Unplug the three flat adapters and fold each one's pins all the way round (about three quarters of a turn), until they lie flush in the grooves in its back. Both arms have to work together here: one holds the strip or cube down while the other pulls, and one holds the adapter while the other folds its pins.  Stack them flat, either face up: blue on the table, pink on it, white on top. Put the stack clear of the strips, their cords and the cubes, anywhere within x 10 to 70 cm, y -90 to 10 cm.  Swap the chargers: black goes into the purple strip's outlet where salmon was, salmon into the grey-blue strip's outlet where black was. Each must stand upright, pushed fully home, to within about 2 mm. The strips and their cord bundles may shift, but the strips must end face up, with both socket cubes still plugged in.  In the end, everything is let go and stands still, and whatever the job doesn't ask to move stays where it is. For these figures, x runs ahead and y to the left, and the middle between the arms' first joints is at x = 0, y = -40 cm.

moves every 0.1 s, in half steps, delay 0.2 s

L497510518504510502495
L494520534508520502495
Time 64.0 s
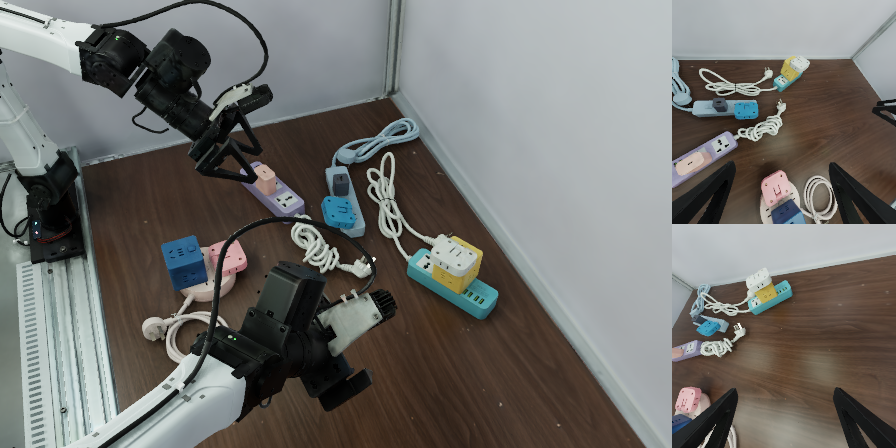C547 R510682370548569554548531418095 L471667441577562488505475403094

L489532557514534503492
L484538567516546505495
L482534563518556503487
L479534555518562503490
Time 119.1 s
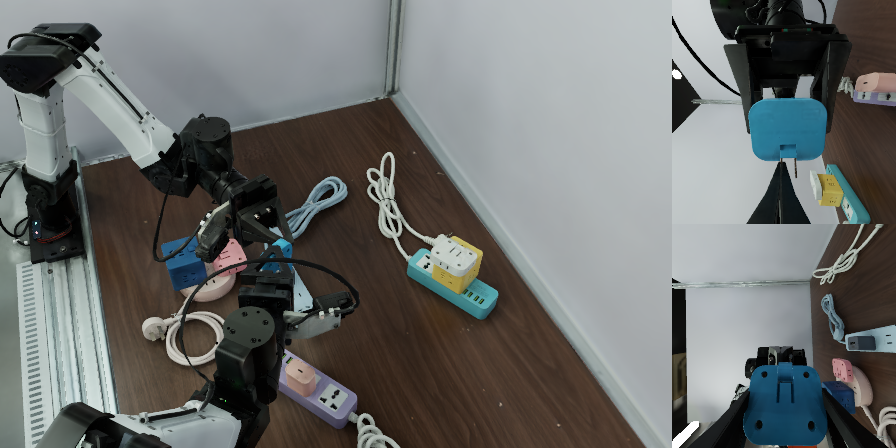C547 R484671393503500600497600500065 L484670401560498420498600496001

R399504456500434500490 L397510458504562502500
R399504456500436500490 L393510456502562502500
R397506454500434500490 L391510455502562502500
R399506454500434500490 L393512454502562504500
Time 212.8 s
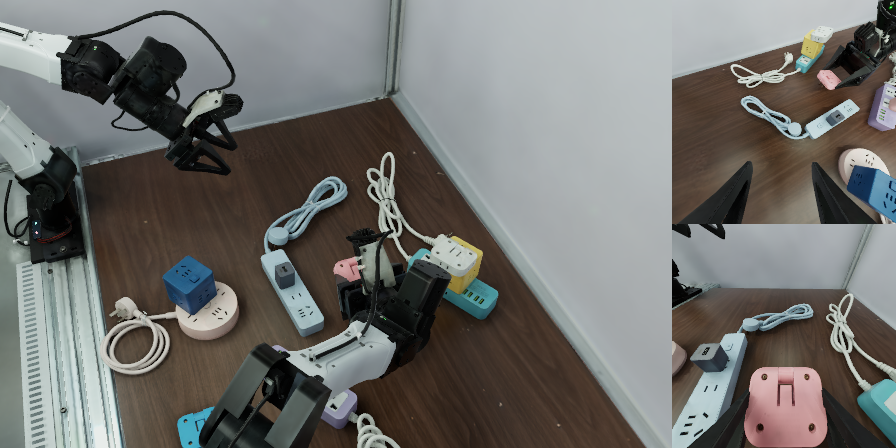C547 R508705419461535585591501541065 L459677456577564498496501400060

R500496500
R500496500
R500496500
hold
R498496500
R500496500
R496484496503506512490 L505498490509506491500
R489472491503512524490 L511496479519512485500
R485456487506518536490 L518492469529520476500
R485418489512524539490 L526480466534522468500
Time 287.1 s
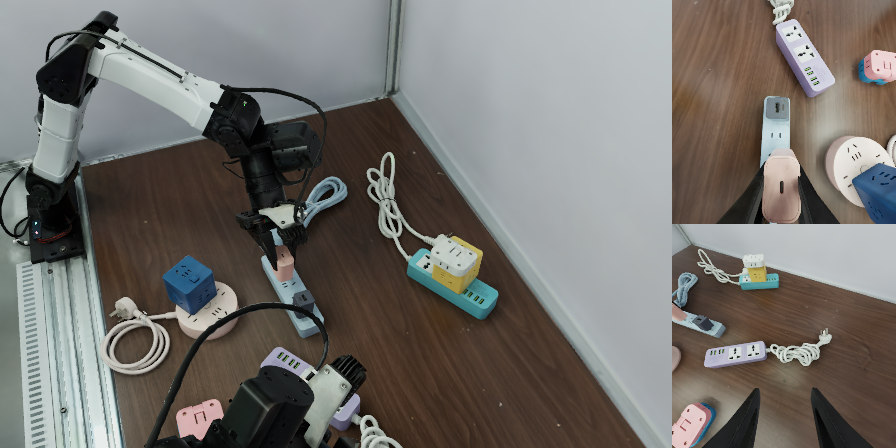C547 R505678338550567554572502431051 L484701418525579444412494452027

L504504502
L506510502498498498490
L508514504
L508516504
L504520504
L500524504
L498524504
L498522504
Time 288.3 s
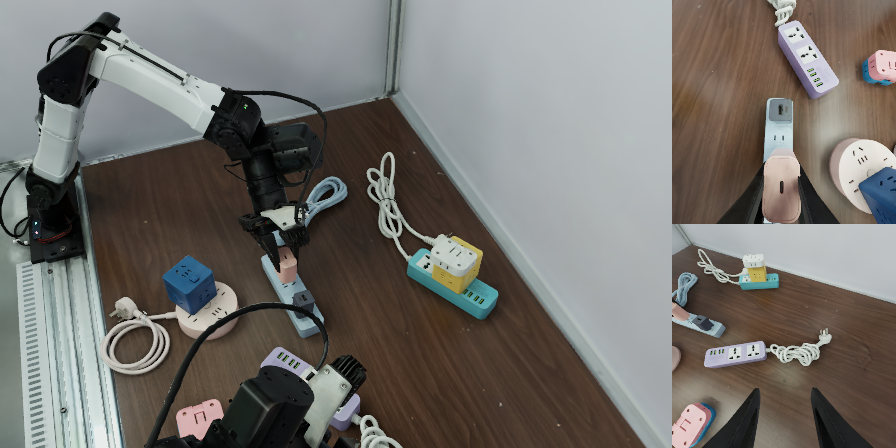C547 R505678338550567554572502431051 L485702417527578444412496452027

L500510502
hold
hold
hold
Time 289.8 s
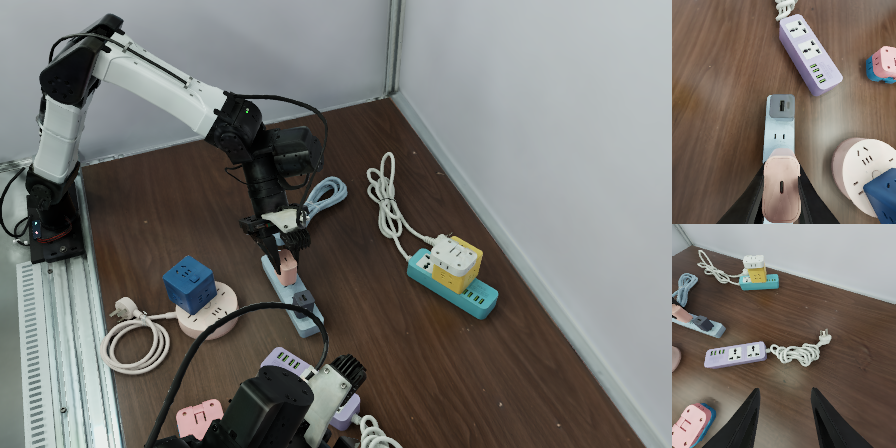C547 R505677338550567555572502431051 L485704418526578444413494451027

L500518500
L500518500500500504490
L500514500
L500510500
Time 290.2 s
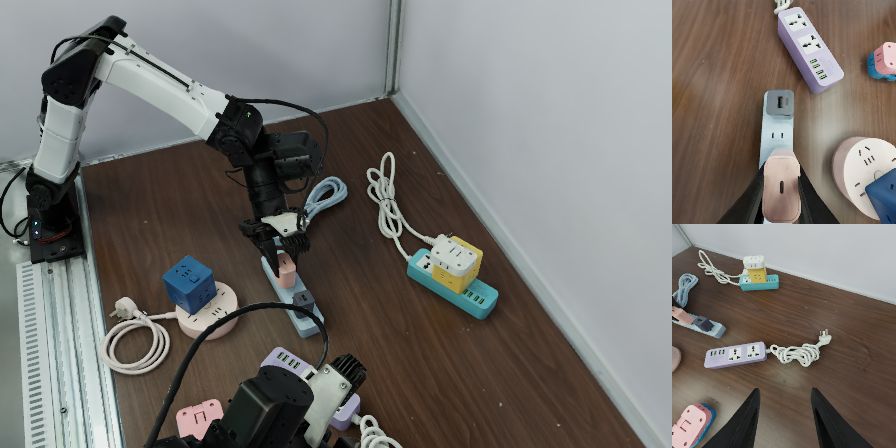C547 R505677338550567555572502431051 L484707418525579444413493451027

L500504500
hold
hold
L492514504504500504490
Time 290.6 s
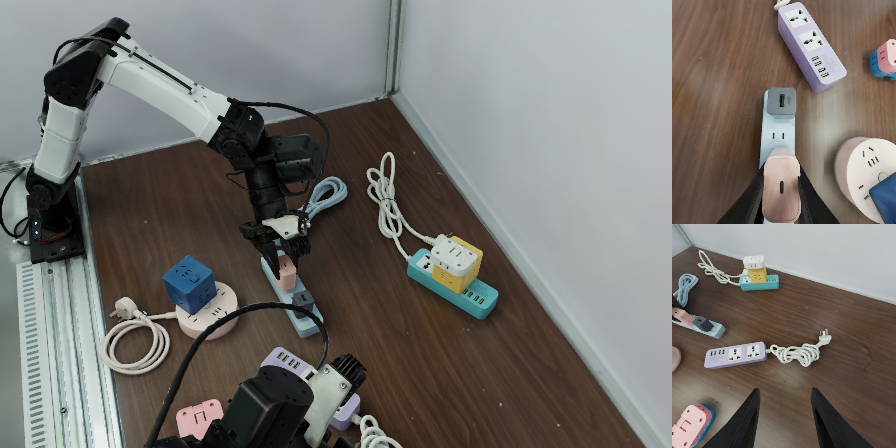C547 R505677338550567555572502431051 L484708418525579444413493451027

L485528509506498508490
L477540513509498509490
L471552518513496513490
L471550516513498513490
L471548516515496513490
L469548518515496513490
L469548518515496513490
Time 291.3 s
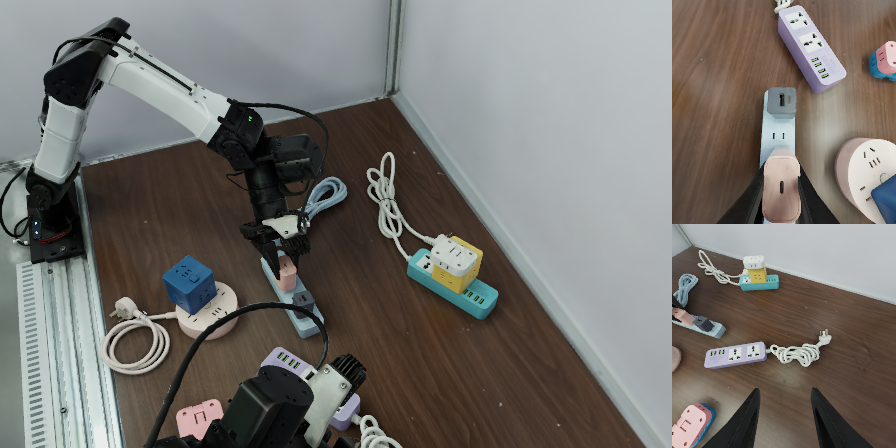C547 R505677338550567555572502431051 L485708418525578443413492451027

L469548518517496515490
L471548518517496517490
L461560522515496519490
L454572529515494523490
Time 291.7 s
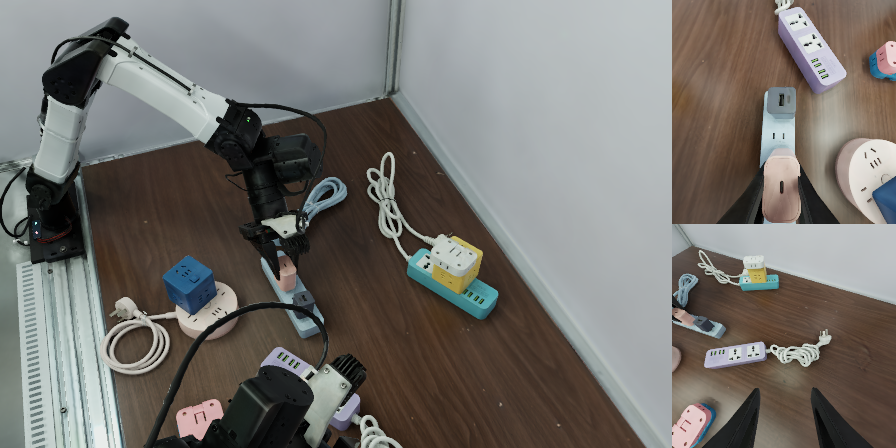C547 R505677338550567555572502431051 L485708418526577442413493451027

L452572527515494523490
L448580531518494527490
L442588534522494531490
L440590534524494533490
L442588534530494534490
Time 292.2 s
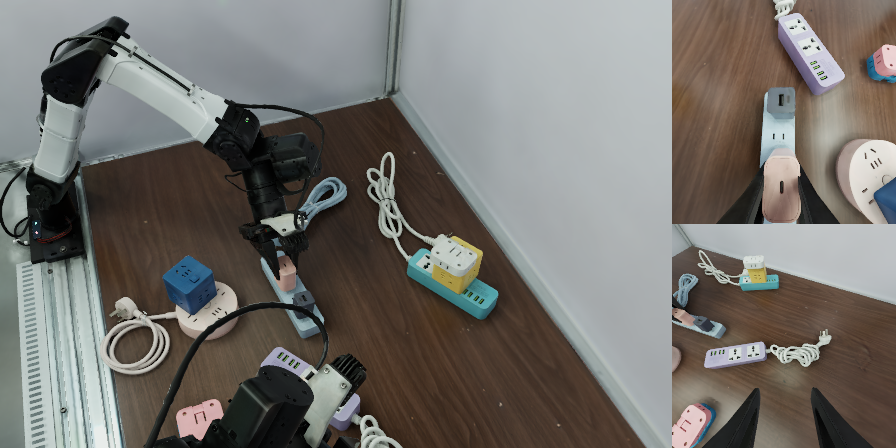C547 R505677338550567555572502431051 L484708418527575440413493452027

L444586531538496538490
L444584529540496540490
L446584533544496539490
L446584535534496536490
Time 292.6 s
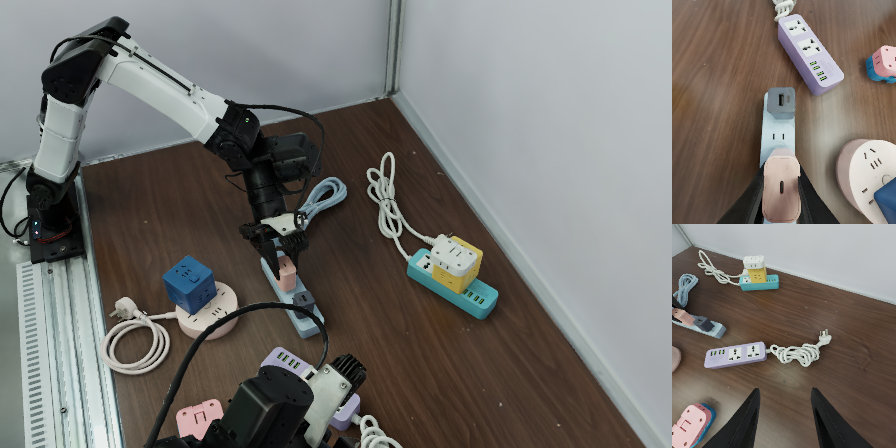C547 R505677338550567555572502431051 L485708418527575440413492452027

L448584537524494535490
L442586538524494529490
L436586532527496522490
L436588534528496526490
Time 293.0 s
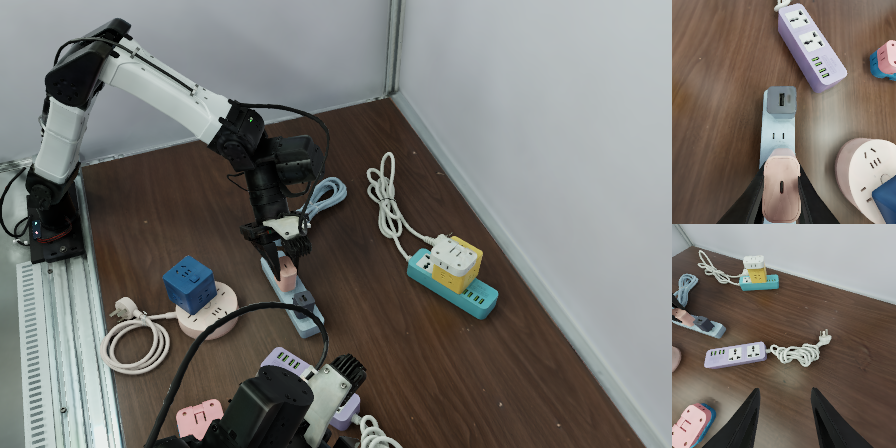C547 R505677338550567555572502431051 L485708418525578443413492451027

L440584536528496532490
L442584538528494536490
L440584536528494536490
L440582534528496534490
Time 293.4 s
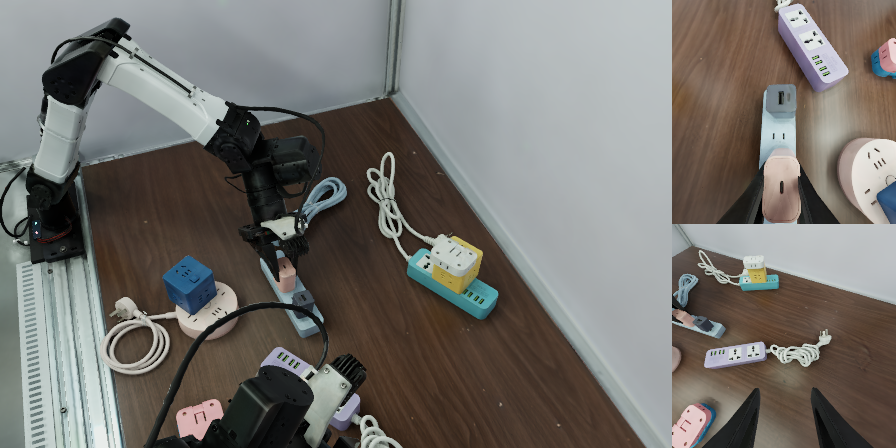C547 R505677338550567555572502431051 L484709418527577442413493451027

L440584534528496534490
L440584534528496534490
L440584534528496534490
L440584534528496534490
L440584534528496534490
L455562525522496525490
L469540516517496517490
L484520507510496507490
L498498498504496498490
L504488498504496494490
L508478496502498492490
L506478498504498492490
L506480498504498492490
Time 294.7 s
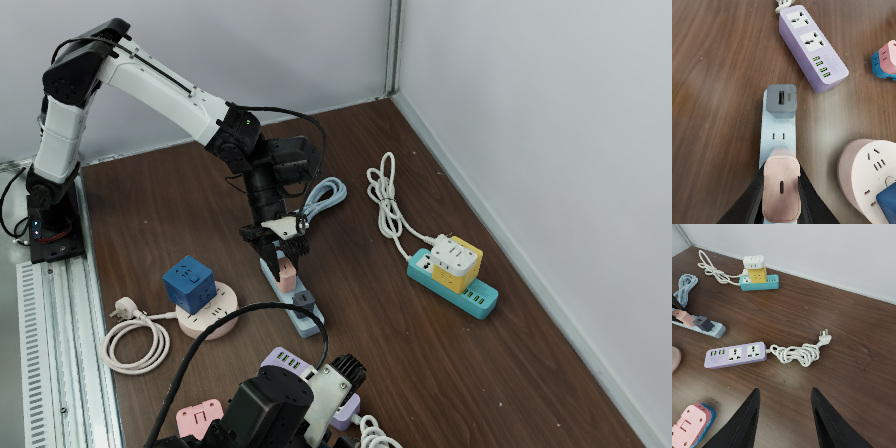C547 R505677338550567555572502431051 L484709418527577442413493451027

L506480498504498492490
L506480498504498492490
L506478500504498492526
L506478500504498492526
L506480500504500492524
L504482500504500494500
L496462508
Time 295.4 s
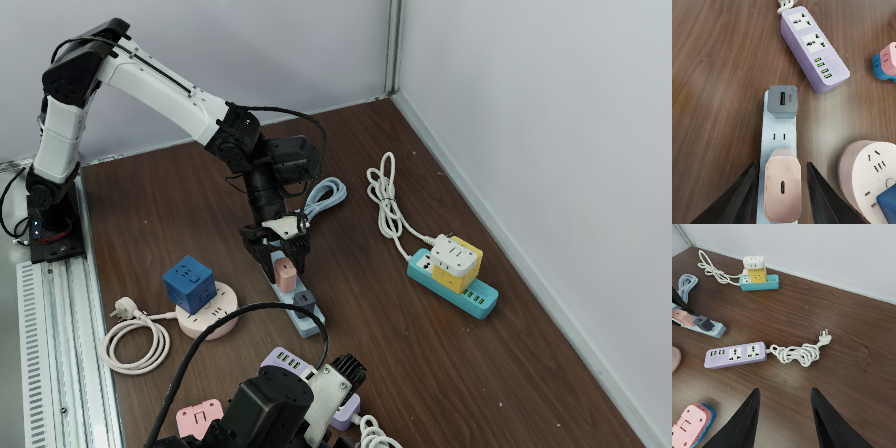C547 R505677338550567555572502431051 L485709418528577442414494450051

L491444519
L501422512498500508500
L512402499497502514500
L531428482495502518500
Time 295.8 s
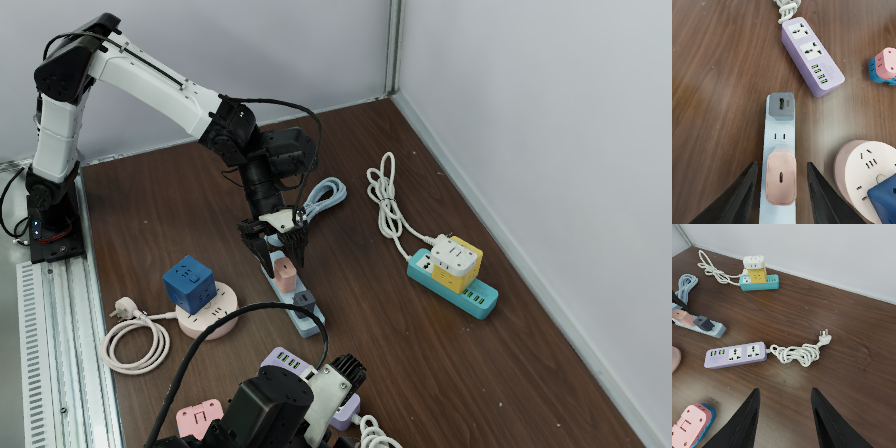C547 R505677338550567555572502431051 L484704418530577443414496450051

L524476470494502526500
L506542466494502538500
L494570466497502542500
L488560469496502532500
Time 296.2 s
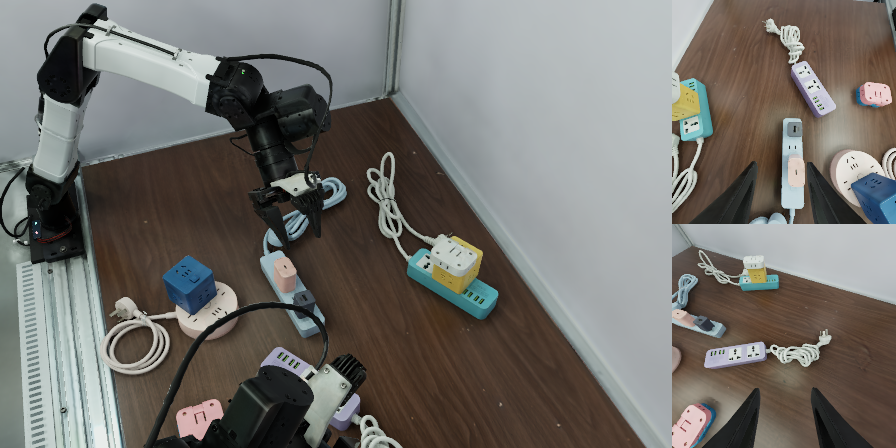C547 R505677338550567555572502431051 L492686417533574442414498449051

L492538474495502520500
L495528480493500514500
L499530484495500512500
L499536482495502510500
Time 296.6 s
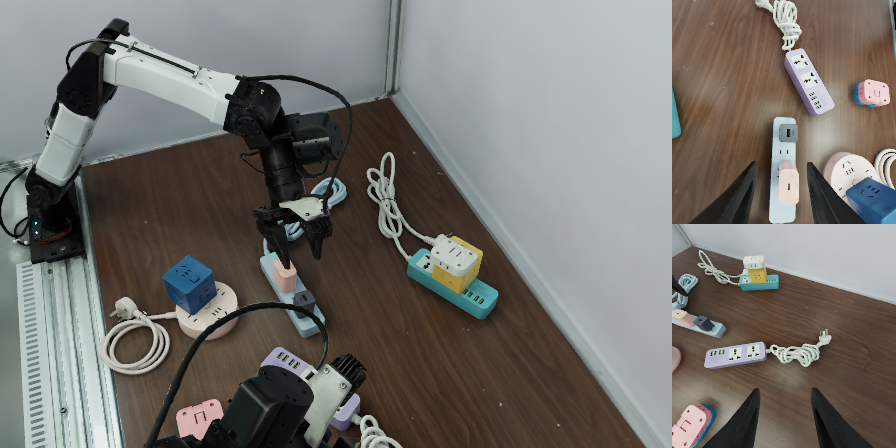C547 R505677338550567555572502431051 L492694413524578442415489449051

L501540480495502510500
L501544482495504510500
L499544486495502510500
L499542490497502510500
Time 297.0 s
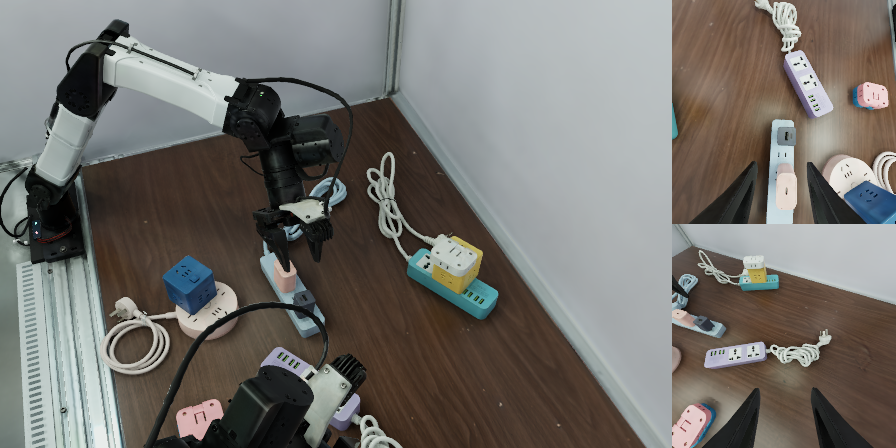C547 R505677338550567555572502431051 L492694412524578442415488449051

L498536492497502510500
L496534492497502510500
L496534492497502510500
L496534492497502510500
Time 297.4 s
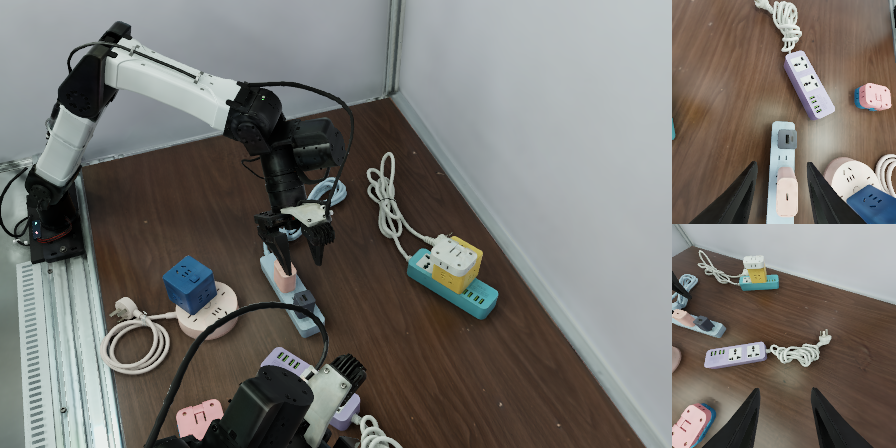C547 R505677338550567555572502431051 L492695411524578442415488448051

L496532492497504510500
L496524494496502508500
L496508496
L498494498
L498490500
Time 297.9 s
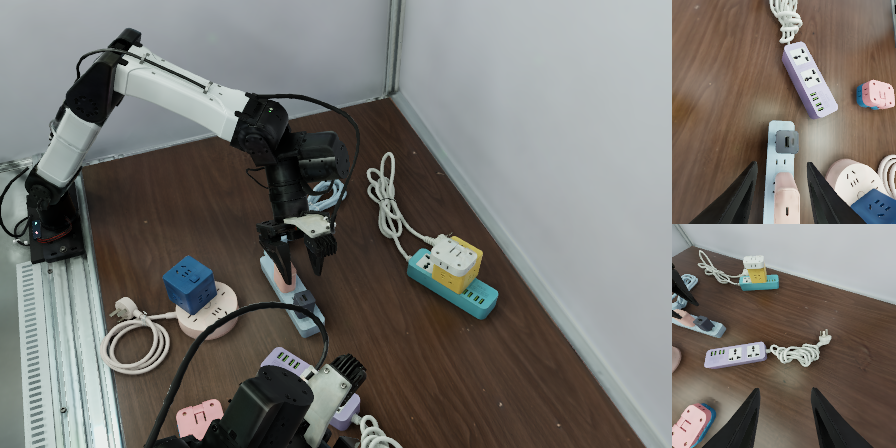C547 R505677338550567555572502431051 L492700410520578441416483449051

L500492502
L500492502
L500492502
L500492502
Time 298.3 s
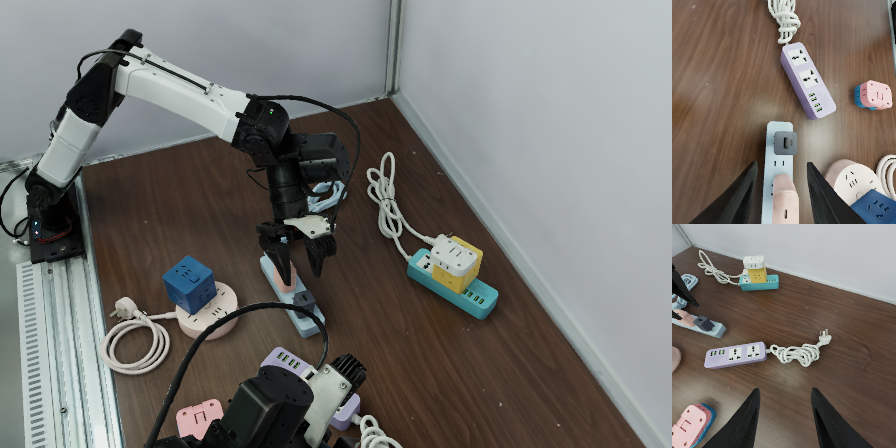C547 R505677338550567555572502431051 L492700410520578440415483450051

L500492502
L500492502
L498494500
L498494500
L498494500
L500494502
L500494502
L500494502
L498494500
L498496500
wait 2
L500506502
L500506502
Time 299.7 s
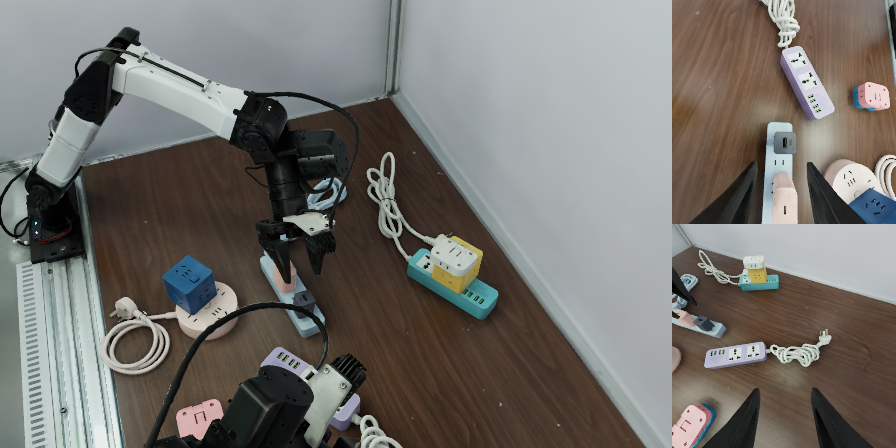C547 R505677338550567555572502431051 L492699410520577440415483450051

L500504502
L500504500
L500504500
L500504500
L500504502
L502504502
hold
L501518488
L503532478502500498500
L505532480
L509536477
L515534481
L519540485
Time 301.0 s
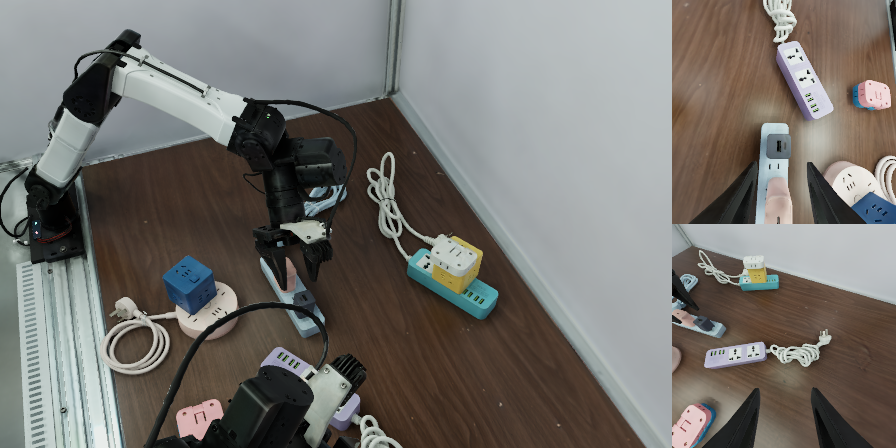C547 R505677338550567555572502431051 L490701408519578440415483450051

L515542489
L515544491
L513544489
L511546489
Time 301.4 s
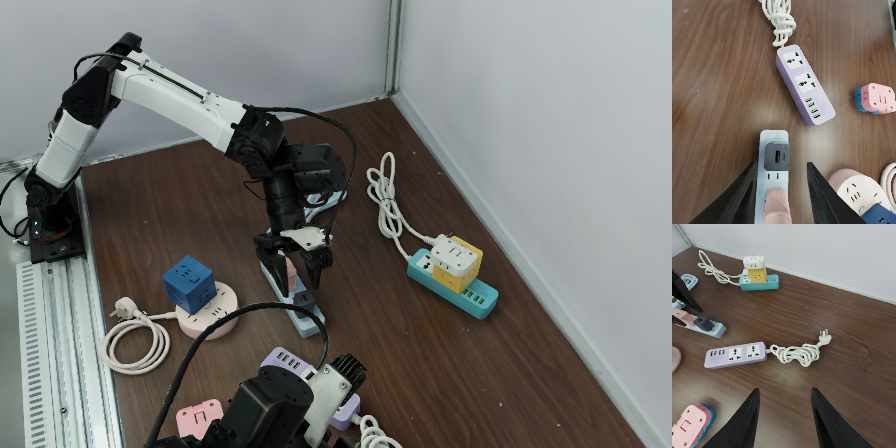C547 R505677338550567555572502431051 L491702406521577440415484450051

L511546489
L511546489
L512542493
L510536495
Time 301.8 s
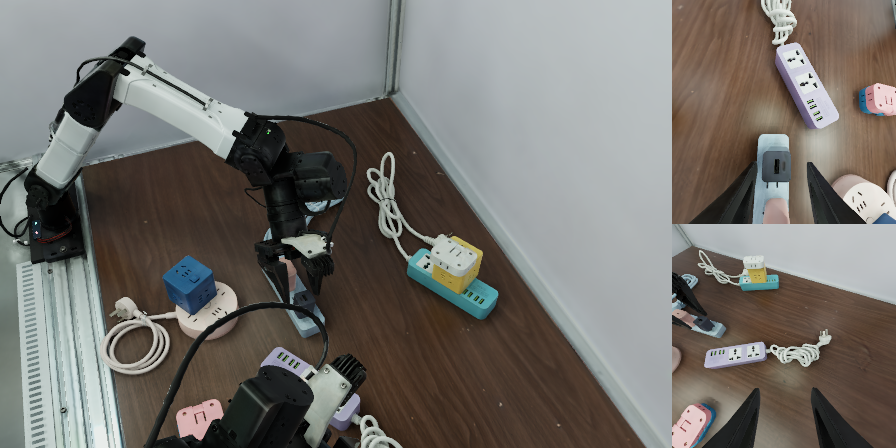C547 R505677338550567555572502431051 L492705404521577440415484450051

L508532500
L508530500
L508530500
L508528500
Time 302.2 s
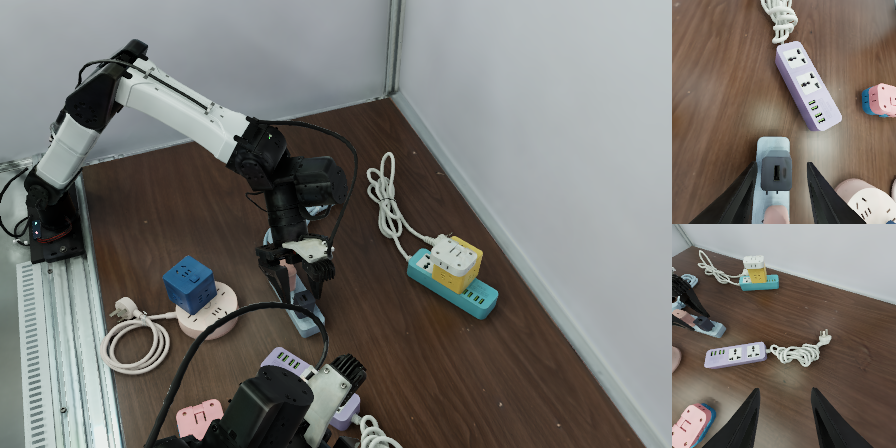C547 R505677338550567555572502431051 L492706403521577440415484450051

L506526500
L504518500
L502508500
hold
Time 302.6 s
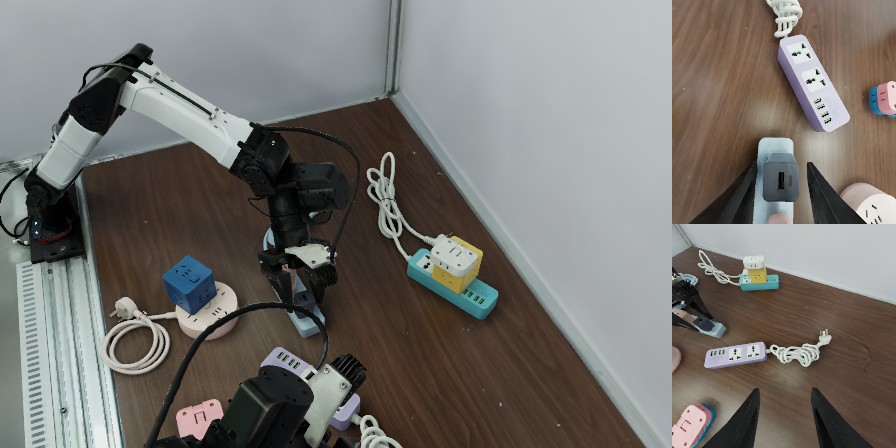C547 R505677338550567555572502431051 L493709403521578441415484450051

hold
hold
hold
hold
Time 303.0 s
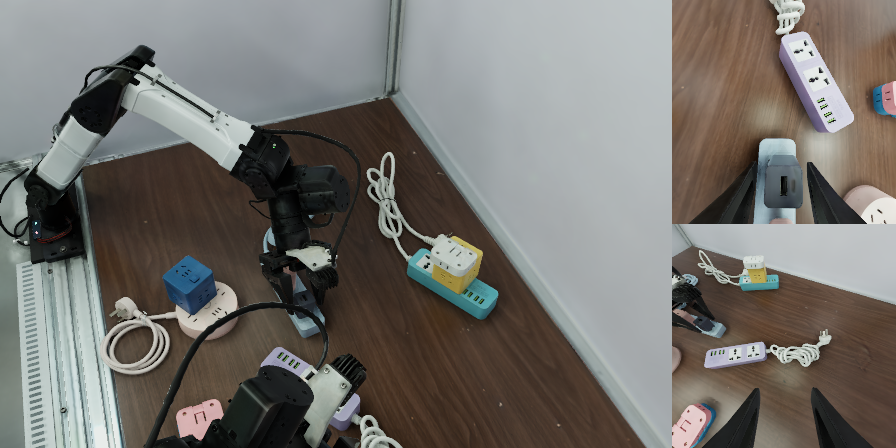C547 R505677338550567555572502431051 L493710403521578441415484449051

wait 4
L498498500500500500460
L496496498500500500460
L498496498500500500462
L498494500500500500473
L498494500500500500473
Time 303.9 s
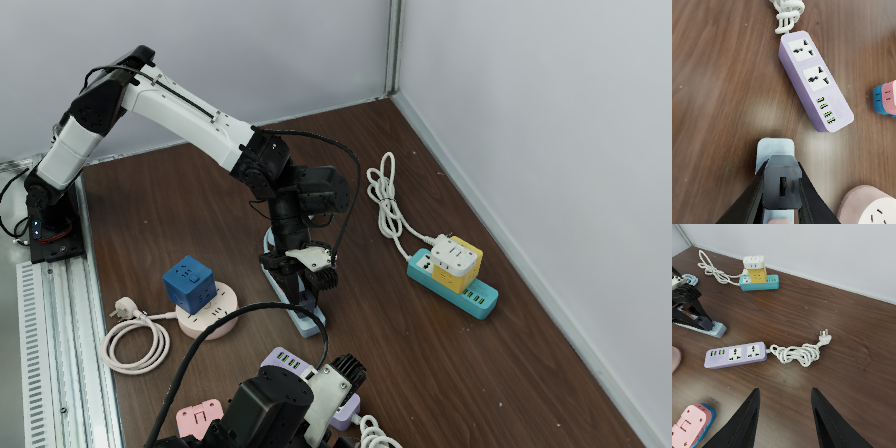C547 R505677338550567555572502431051 L493710403521578441415484449028

L498494500500500500473
L500480500
L502466502
L504450504
L508434504
L512426503
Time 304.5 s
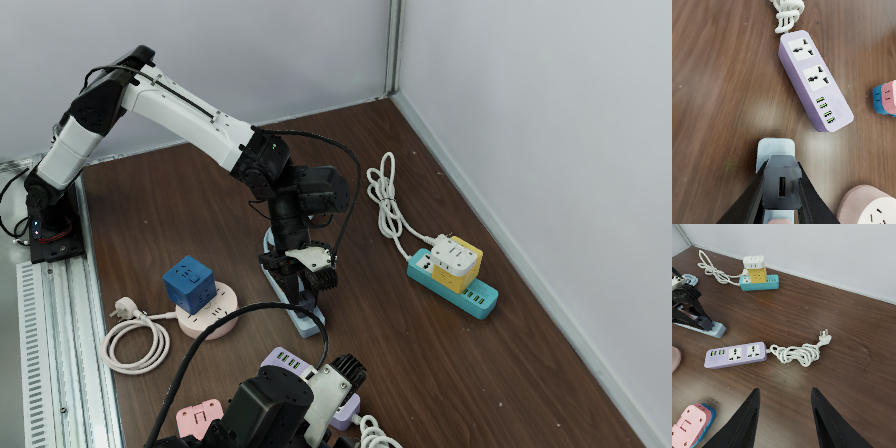C547 R505677338550567555572502431051 L492710403520578441415484449027

L512426505
L508444506
L504460504
L504470502
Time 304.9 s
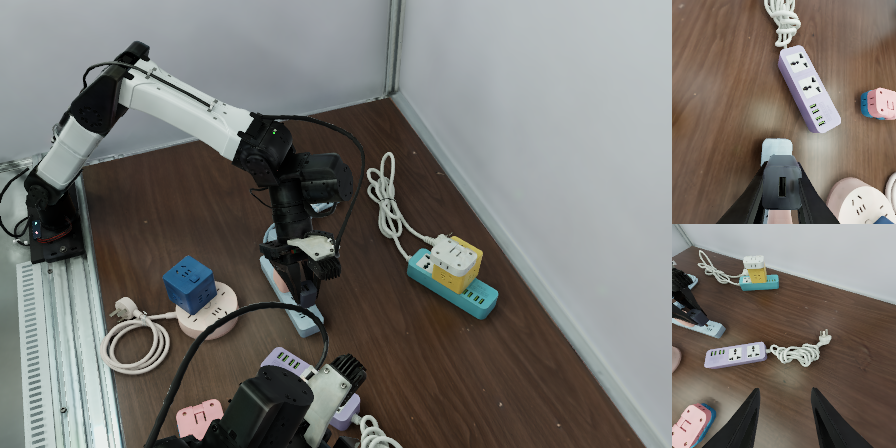C547 R505677338550567555572502431051 L493703403520578441415483449027

L506472502
L510470501498500494490
L512470501498500492490
L512472501498500492490
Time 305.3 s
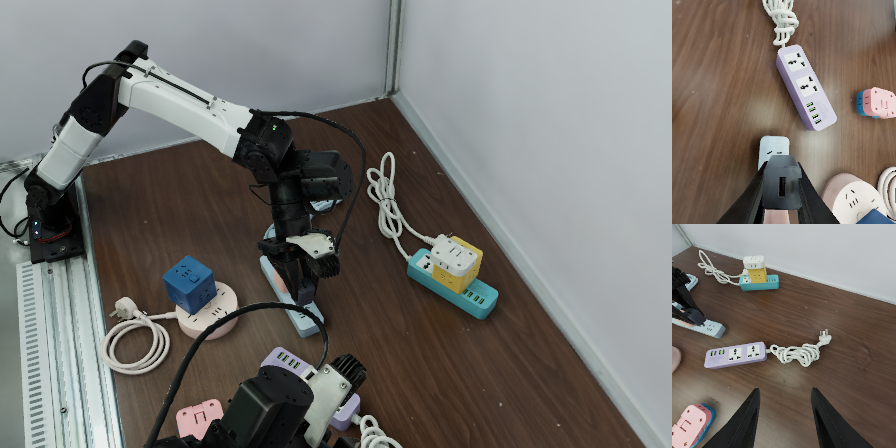C547 R505677338550567555572502431051 L493703403518579442416482449027

L508478502498500494490
L504484502
L504486502
L502488502
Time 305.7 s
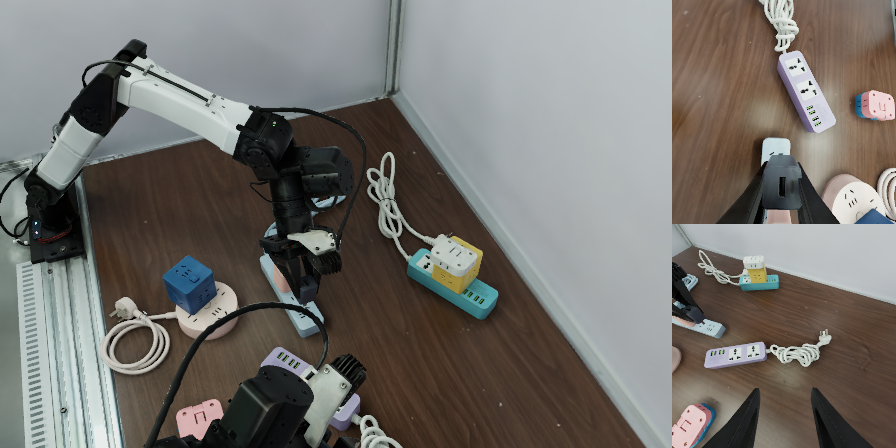C547 R505677338550567555572502431051 L494701403519579441415483449027

L502488502
L502490502
L500494502
hold
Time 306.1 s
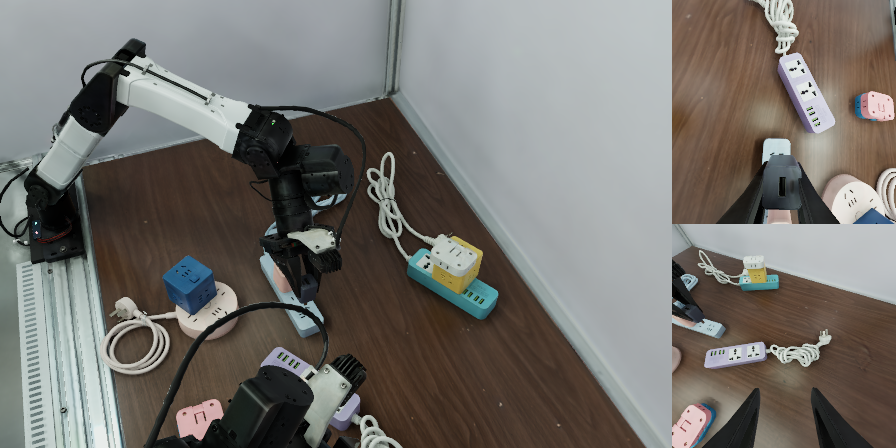C547 R505677338550567555572502431051 L494700403520578441415484449027

hold
hold
L498504500
L498504500
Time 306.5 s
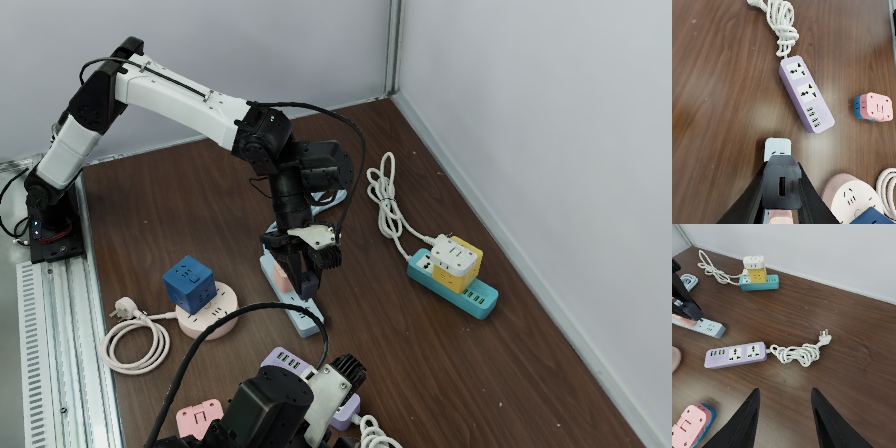C547 R505677338550567555572502431051 L494699404521578441415484449027

L498504500
L498504498
L498504498
L498504500
L498504498
L498504498
L498502474502490498490
L499500450504480496490
L499498422508470494490
L502492402509462491490
L508490407509460489490
L515494417509454489490
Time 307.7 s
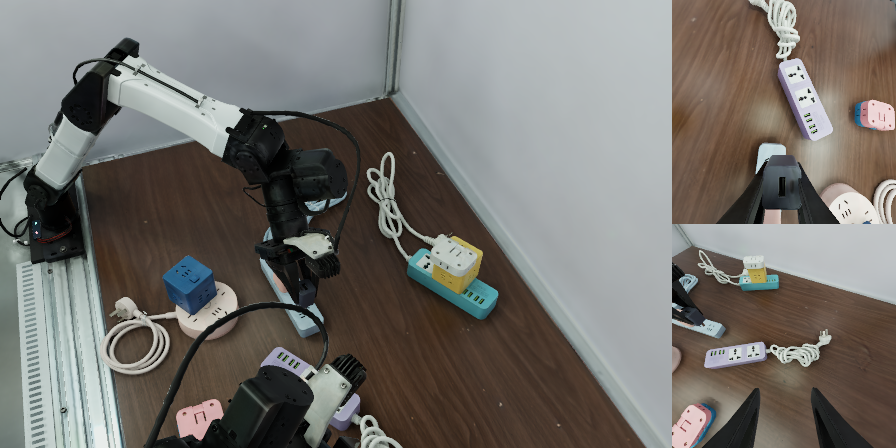C547 R505677338550567555572502431051 L493699398525579443418486444027

L522498427511448489490
L526496438511448487490
L530498436511450485490
L532506438509454485490
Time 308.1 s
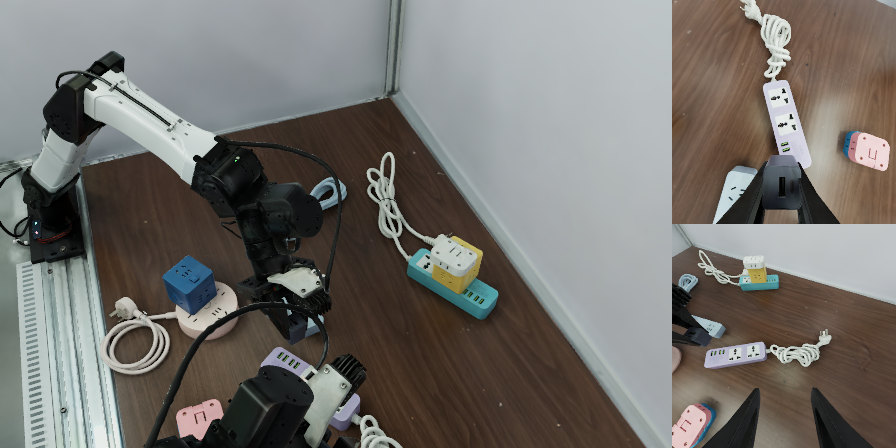C547 R505677338550567555572502431051 L490698383534580451426491433027

L531522446509458489490
L528538460510462493490
L525540478510470495490
L524540493508478498490
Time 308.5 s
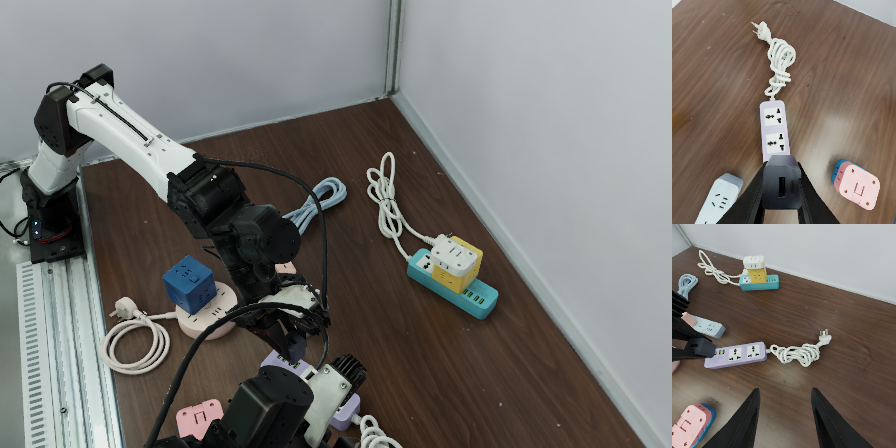C547 R505677338550567555572502431051 L490694372546579459436497423027

L522540501506482498490
L522542501506486496490
L520546499504488496490
L518552499506490498490
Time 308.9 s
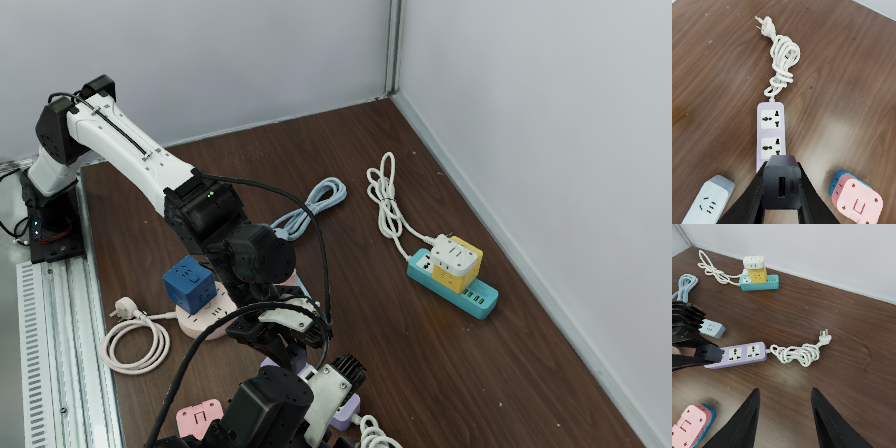C547 R505677338550567555572502431051 L490696370548580463441498419027

L514560499506490500490
L514564501506490500490
L512560501506490500490
L512556501508492500490
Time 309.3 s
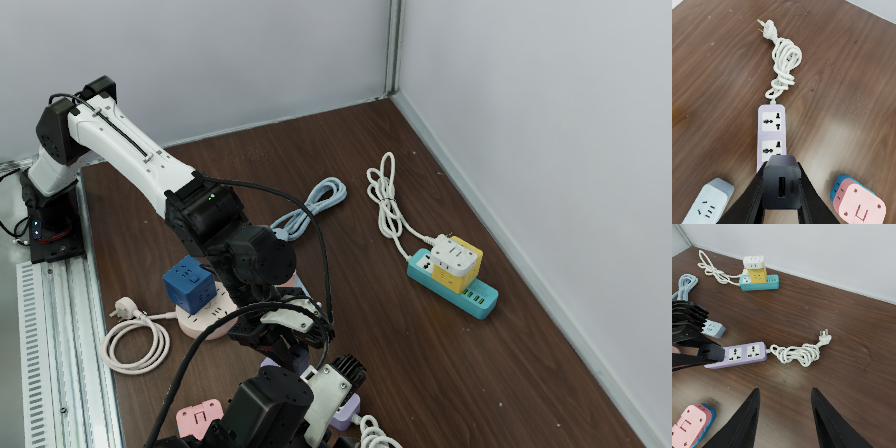C547 R505677338550567555572502431051 L491697370549579463442498418027

L512548501506492500490
L512544501506492500490
L512544501506492500490
L512544501508492500490
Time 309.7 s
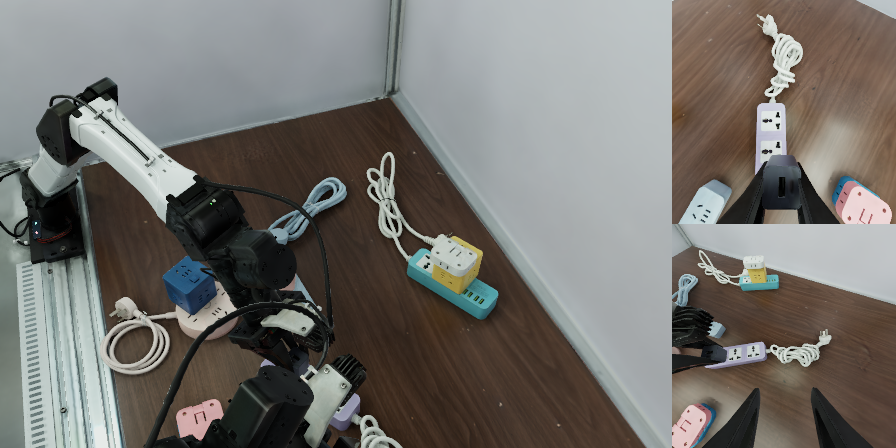C547 R505677338550567555572502431051 L491699370549579463442498418027

L510542501508492500490
L506530502506494500490
L502508500
L502492500
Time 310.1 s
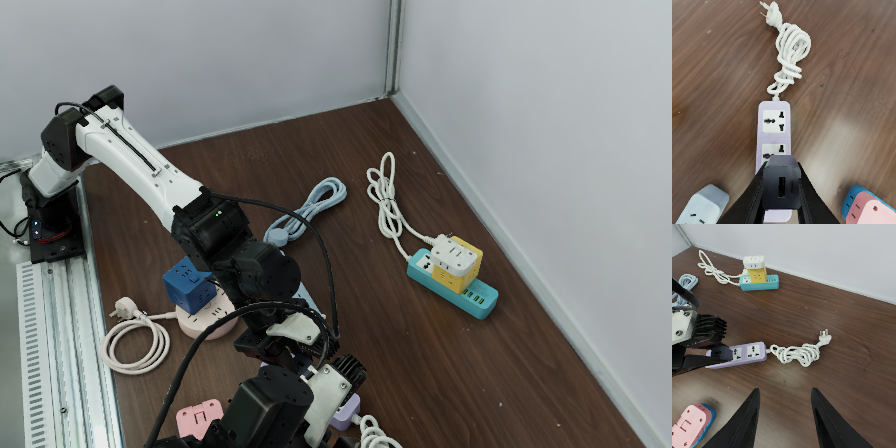C547 R505677338550567555572502431051 L493704371550580467445500417027

L500488496
L498490496
L496490496
L496492498
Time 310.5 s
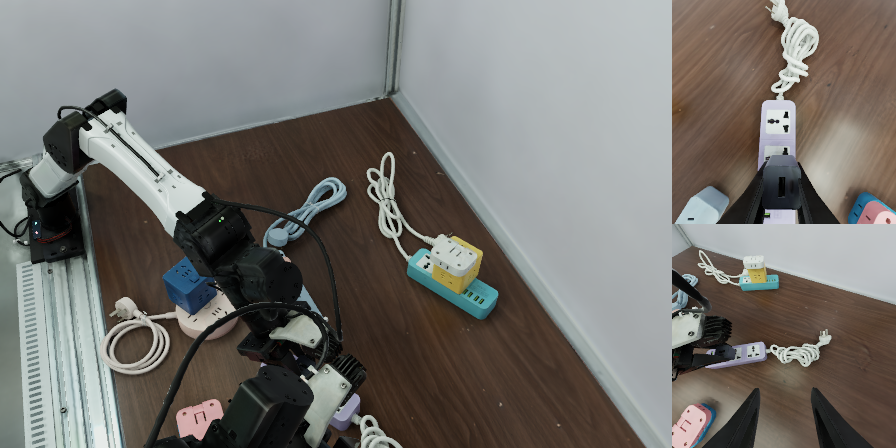C547 R505677338550567555572502431051 L493706371551580469446501416027

L498492498
L498492500
L498492500
L498492500
L498492500
L498492500
L498492500
L500492500
L500492502
L500492500
L500492500
L500492500
L500494500
hold
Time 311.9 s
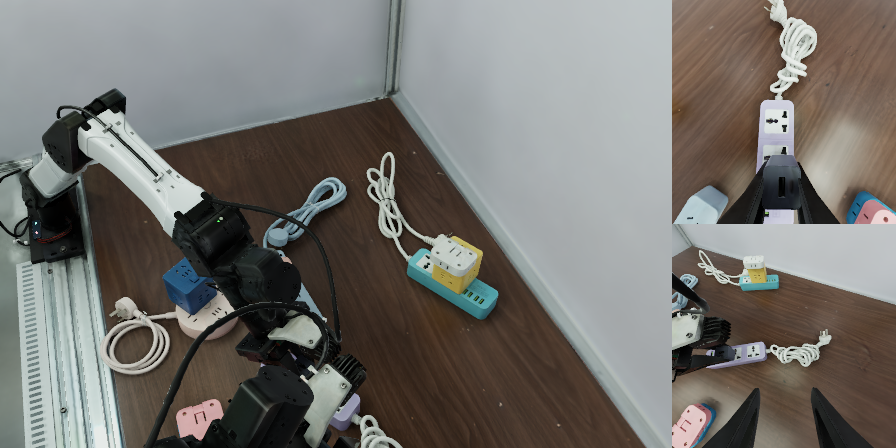C547 R505677338550567555572502431051 L493705371551580468446501416027

hold
hold
hold
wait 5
L504502496498498496490
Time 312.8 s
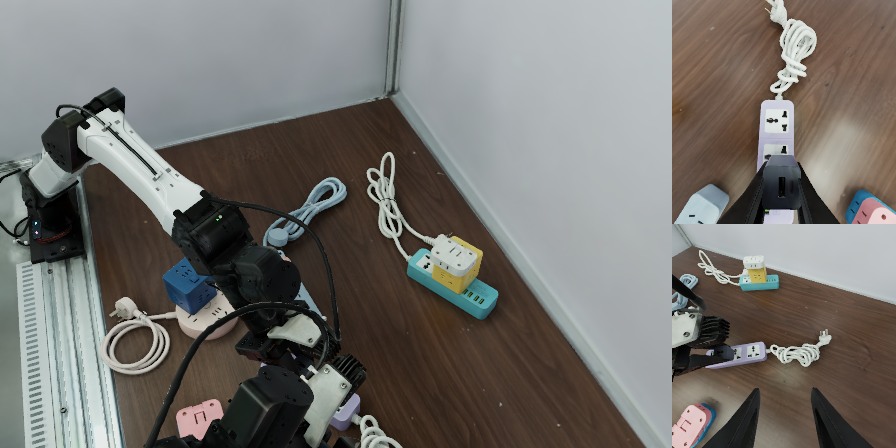C547 R505677338550567555572502431051 L493705371551580468446501416027

L506506492496498494490
L506508492496498494490
L504510492496498496490
L506506494
L506504496
L506504498
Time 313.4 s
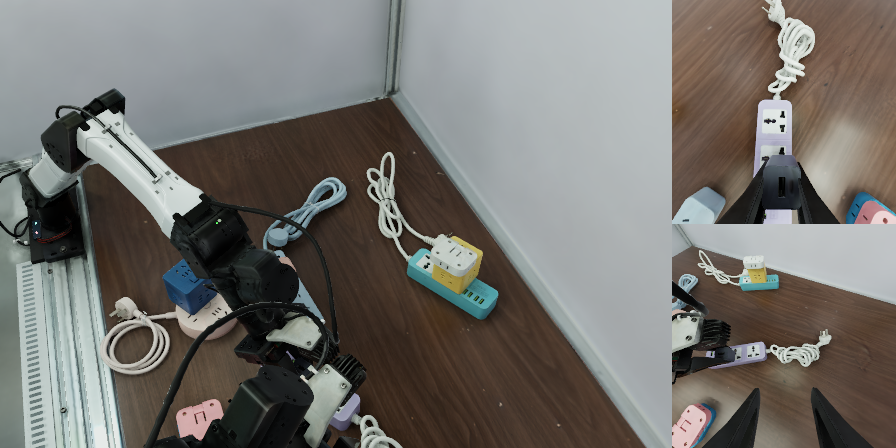C547 R505677338550567555572502431051 L493706370552579468446501416027

L506504498
L504506498
L504506498
L504506498
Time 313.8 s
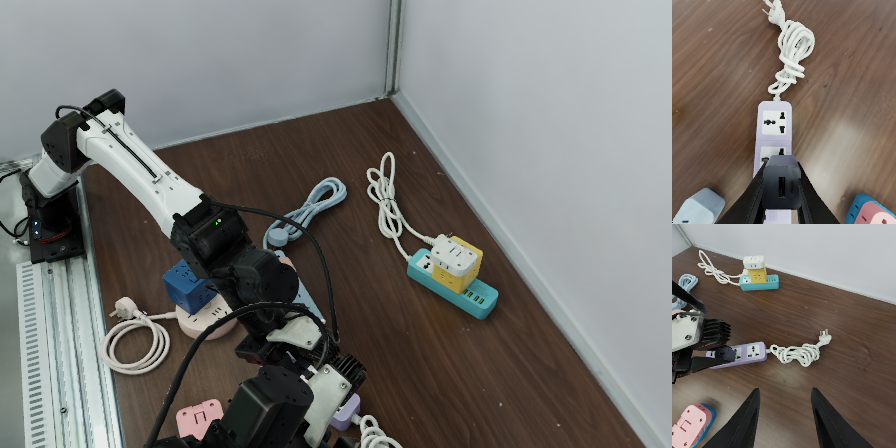C547 R505677338550567555572502431051 L493706370552579467446501416027

L502504500
hold
L502504500
hold
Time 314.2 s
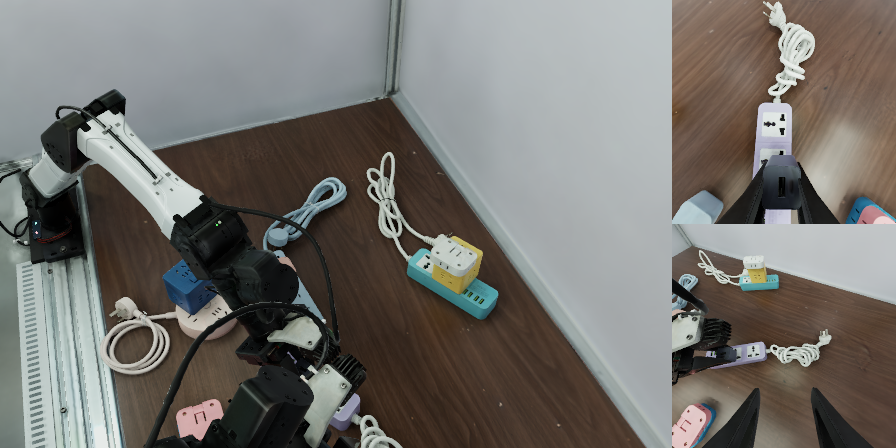C547 R505677338550567555572502431051 L493706370553578467447500416027

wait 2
L500508500
L498514500
L498520500502500502490
L498526502502500504490
L498522502
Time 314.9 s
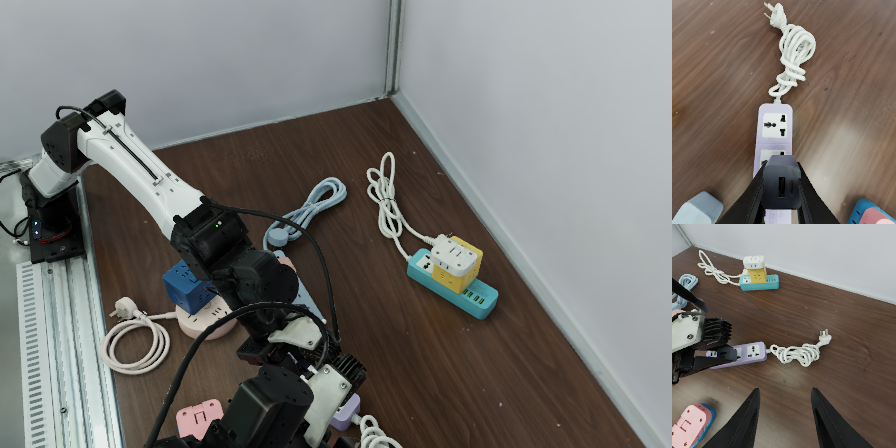C547 R505677338550567555572502431051 L494706370553578467447501415027

L498528502504500504490
L498534502504500506490
L498534502504500506490
L498534502504502506490
L498534502504502506490
L498534502504502506490
L498534502504500506490
L498532502504500506490
L498532502504500506490
L498526502
L498514500
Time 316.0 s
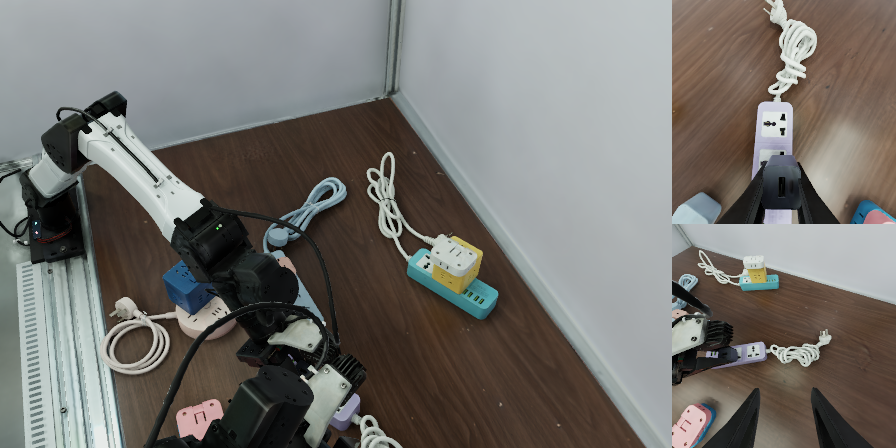C547 R505677338550567555572502431051 L493708370553579468447501415027

L498506500
L498506500
L498504500
L498506500
L498506502
L496504502
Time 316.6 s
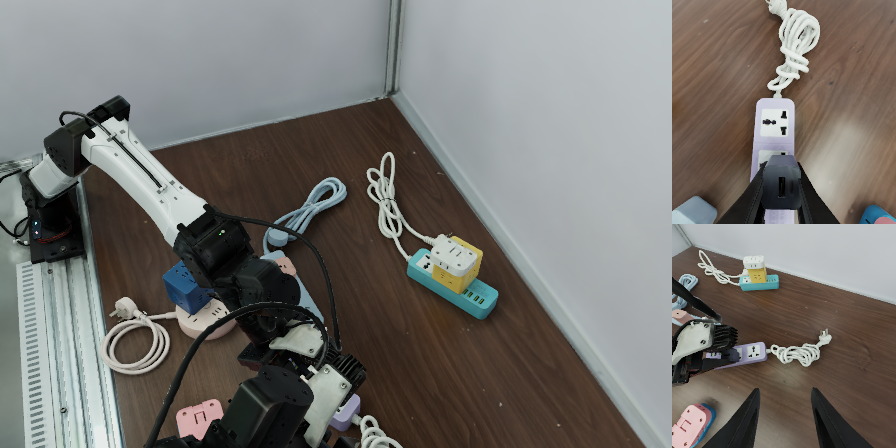C547 R505677338550567555572502431051 L494710370552579468447501415027

L496504502
L496504502
L496504502
L496504502
L496504502
L496504502
L498504502
L498504502
L498504502
L498504502
L498504502
L492518506502500504490
